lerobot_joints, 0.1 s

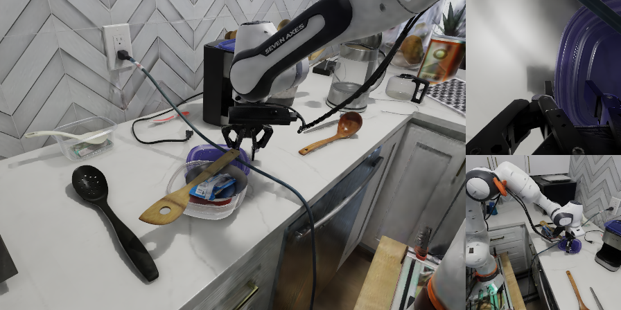R joints -8 5 -3 -126 0 133 38, 531 -108 17, 0 -1 -100, 77 64 0, 37. Camera 159 509 468, 47 -70 -53, -81 -58 6
{"j1.pos": -7.9, "j2.pos": 4.9, "j3.pos": -3.4, "j4.pos": -126.3, "j5.pos": 0.1, "j6.pos": 132.6, "j7.pos": 38.2, "grip.pos": 43}

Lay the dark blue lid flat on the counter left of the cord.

{"j1.pos": -7.9, "j2.pos": 4.2, "j3.pos": -3.4, "j4.pos": -127.6, "j5.pos": 0.1, "j6.pos": 133.2, "j7.pos": 38.1, "grip.pos": 44}
